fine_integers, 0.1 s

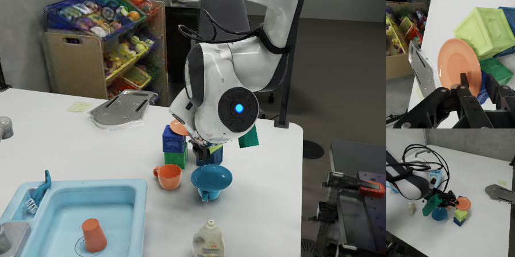R 533 -244 114, 40 -70 -59, -30 51 -80, 29. Camera 340 492 569, 22 -84 -50, -97 -25 0
53296,-24442,11377,-6784,25292,-12783,2892

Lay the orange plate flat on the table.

53376,-24504,11129,-6694,25279,-12770,2854
